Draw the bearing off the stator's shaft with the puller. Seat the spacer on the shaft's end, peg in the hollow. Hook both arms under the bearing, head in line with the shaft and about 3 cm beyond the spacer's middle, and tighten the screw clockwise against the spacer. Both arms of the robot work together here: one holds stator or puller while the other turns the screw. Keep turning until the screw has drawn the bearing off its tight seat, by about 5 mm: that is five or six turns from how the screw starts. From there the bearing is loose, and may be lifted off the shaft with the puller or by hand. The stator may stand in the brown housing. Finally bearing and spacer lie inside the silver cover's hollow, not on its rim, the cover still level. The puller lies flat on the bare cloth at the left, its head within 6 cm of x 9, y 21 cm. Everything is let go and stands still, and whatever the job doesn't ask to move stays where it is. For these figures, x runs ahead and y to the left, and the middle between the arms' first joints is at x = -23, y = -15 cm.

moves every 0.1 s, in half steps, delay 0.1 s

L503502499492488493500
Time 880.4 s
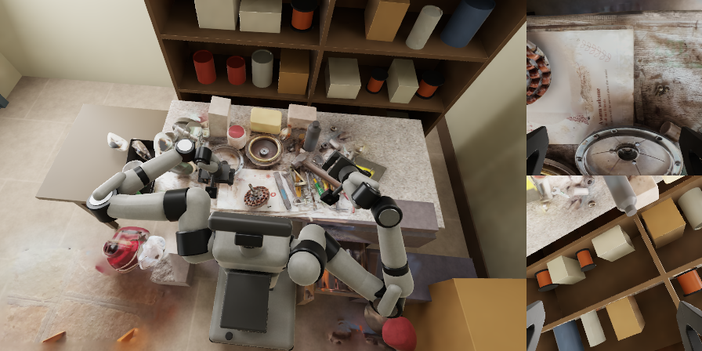C561 R565695365507562578415462537089e592720268 L460759378502600499400502508089e392692327

L503504499484474488500
L502506501481468486500
L498508499481468486500
L498508499482468484500e500478493
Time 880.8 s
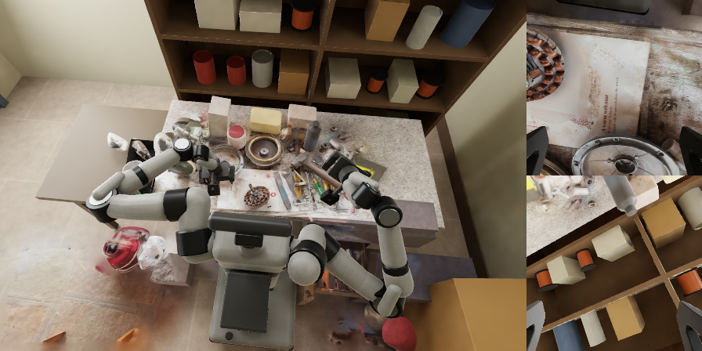C561 R565695365507562578415462537089e592720268 L462758378512599491401511492089e392691327

L499510497481468486500e500478493
L500502504482468487500
L500498507485468486500
L499506502482468487500
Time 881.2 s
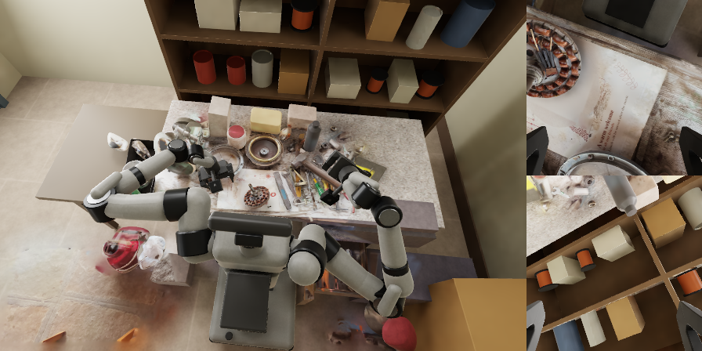C561 R565695365507562578415462537089e592720268 L463760377526594481407520469089e392688325

L498508499481468486500
L498510499481466486500
L498510499479466488500
L498510499481468486500
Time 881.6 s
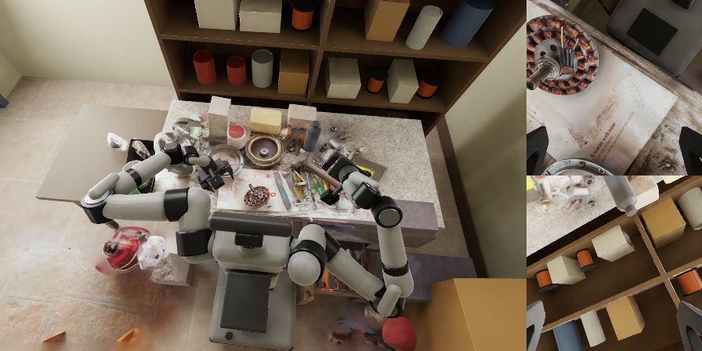C561 R565695365507562578415462537089e592720268 L464760377541588476419524447089e392686324

L498510499481468486500
L497512498479468488500
L498510499479468488500
L498510499481468486500
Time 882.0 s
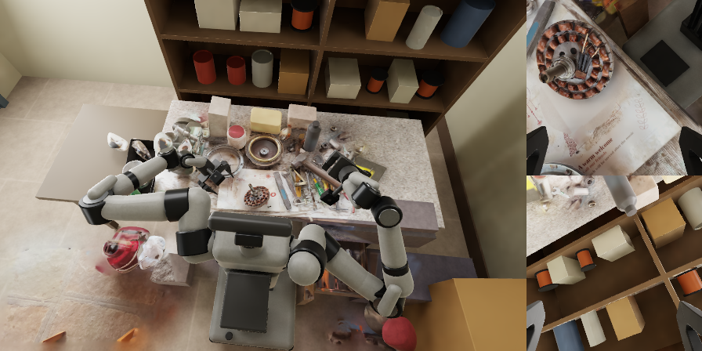C561 R565695365507562578415462537089e592720268 L466760376556579475435524428089e392685323

L497510498481468486500
L496512500479468488500
L496512500479468488500
L496512500479468488500
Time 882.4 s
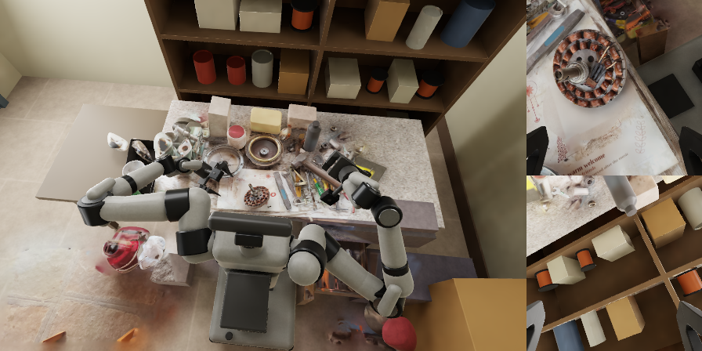C561 R565695365507562578415462537089e592720268 L467760376570568478454519413089e391684321

L496512500479468488500
L496512500479466488500
L496512500479468488500
L497512498479468488500
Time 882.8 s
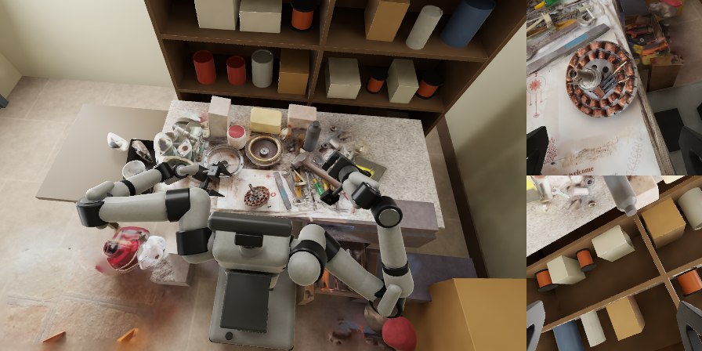C561 R565695365507562578415462537089e592720268 L468760376581556486476510403089e391683320

L497512498479468488500
L495514497479468488500
L497512498479470488500
L499510497479470488500
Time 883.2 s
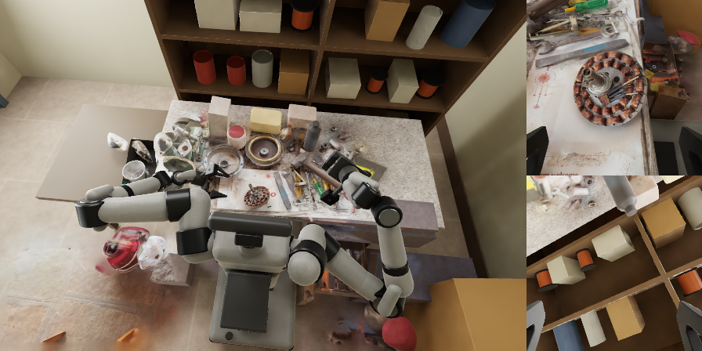C561 R565695365507562578415462537089e592720268 L468761377589546498498498400089e391683318

L501510498481470486500
L499512497481470486500
L500510496481470486500
L500508496481470486500
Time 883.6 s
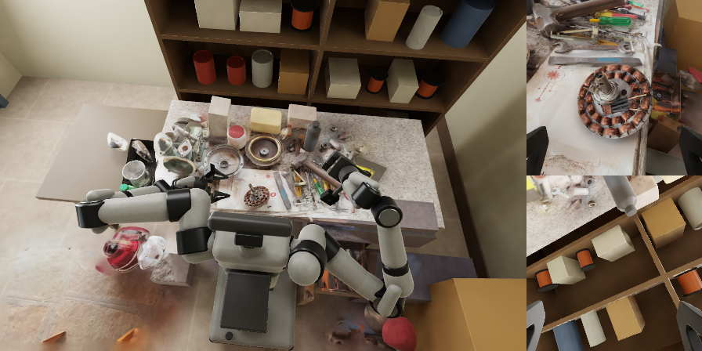C561 R565695365507562578415462537089e592720268 L469762377593536511518483403089e391683318

L499508497481470486500
L499510497478470486500
L500510496478470486500
L500510496481470486500
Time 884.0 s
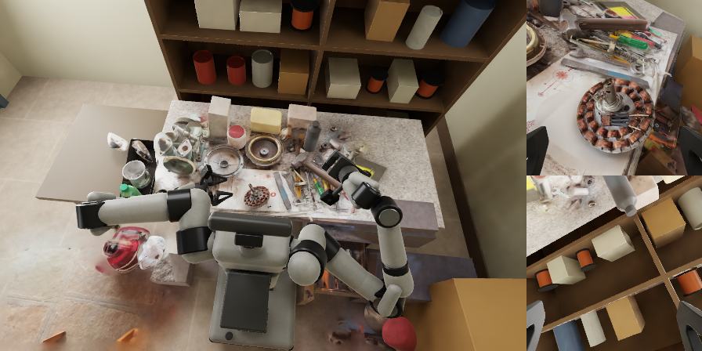C561 R565695365507562578415462537089e592720268 L470763377592528527535467413089e391684317

L499510495481470486500
L498508496488482493500
L497508498496494500500
L496506500
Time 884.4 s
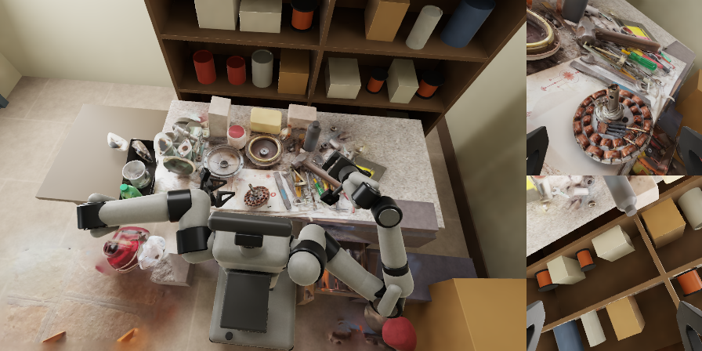C561 R565695365507562578415462537089e592720268 L471763376589524538545455423089e391685316

L496504500
L497504498
L497504498
L497504498
hold
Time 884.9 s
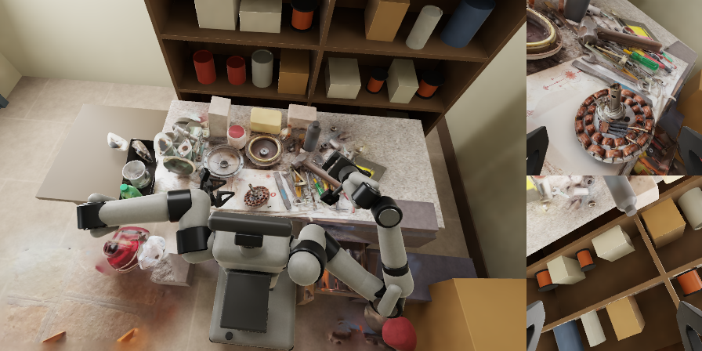C561 R565695365507562578415462537089e592720268 L471764377589524539545455423089e391685316

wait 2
R502500501e500500500
R506498509e501500503
R515496518503500502500e504498505
R526496527505500503500e505498508
R531496533508498502500e506498509
R536500541509498501500e509496512
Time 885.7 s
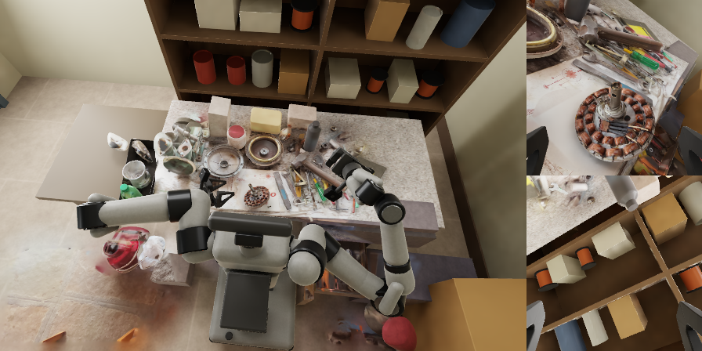C561 R569695369506561579416460537089e593720269 L470764376589524539546455423089e391685316

R542502547507498500500e511496516
R547508550504498500500e512494519
R552514553505498499500e512492519
R557526556504498498500e512494519
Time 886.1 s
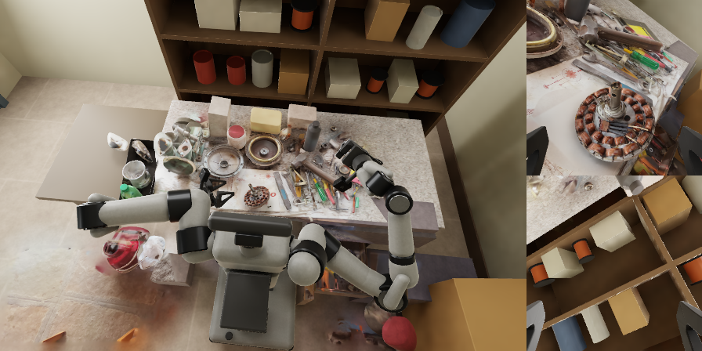C561 R579697379505557582416458535089e595719272 L470764376589524539546455423089e391685316

R560538555502496497500e514494520
R564548553499496495500e513494522
R566560549495496492500e513492522
R564574546491496492500e513492522
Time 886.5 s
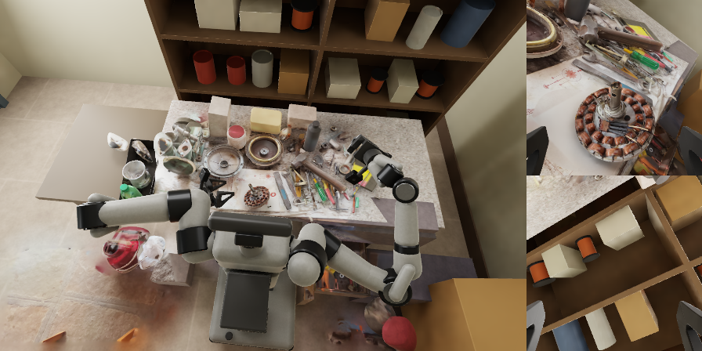C561 R592707391505557582415460533089e598718276 L470764376589524539546455423089e391685316

R563586538489494491500e512492523
R562596528485494491500e511494521
R561604519480494490500e510492522
R558610509478492489500e510492522
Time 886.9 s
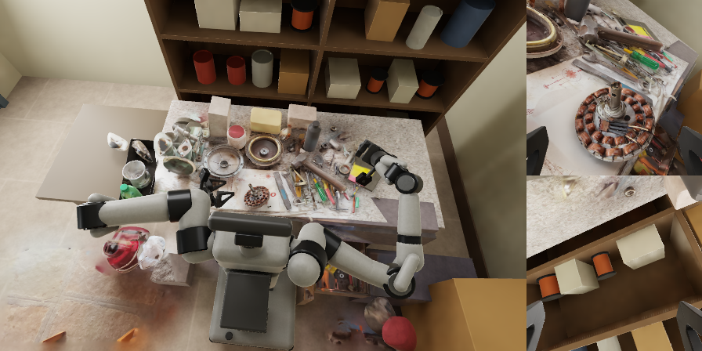C561 R606727398506564576411469534089e600717280 L470764376589524539546455423089e391685316

R556612497476490490500e509492520
R552614485473490491500e507494519
R549610474473492491500e507494516
R545604464473490491500e505494515
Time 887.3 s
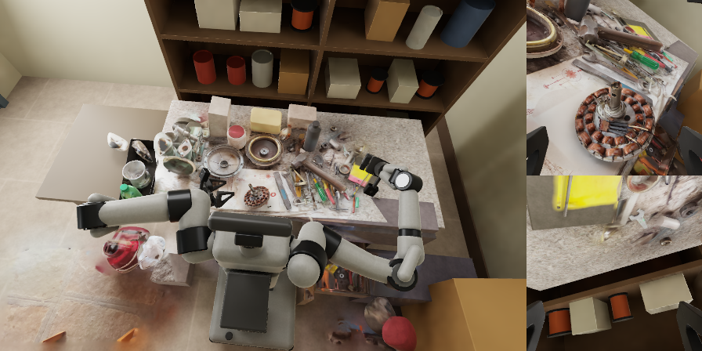C561 R617752396507577564407481533089e602716284 L470764376589524539546455423089e391685316

R543600456470490491500e505494515
R538596448470492496500e506494513
R538572453474494496500e504492512
R534562453475494494500e504494512
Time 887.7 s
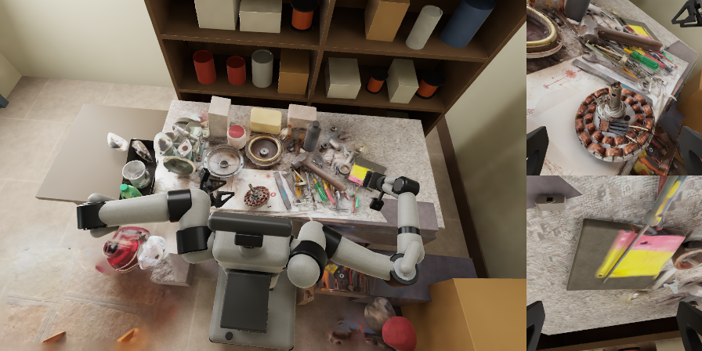C561 R625773386507588548405492529089e603715287 L470764376589524539546455423089e391685316

R525556455477496495500e502496508
R520540463483496497500e503496507
R518524474488496497500e501496505
R511516481491498499500e501498503
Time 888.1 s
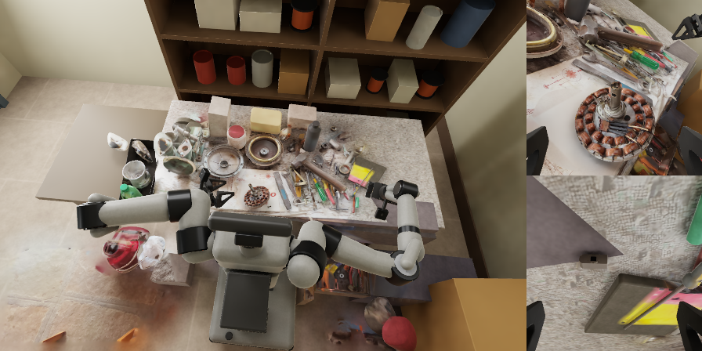C561 R630783378508593536404499527089e603715288 L470764376589524539546455423089e391685316

R503508488e500498500
R503496499
R504496500
R500504496
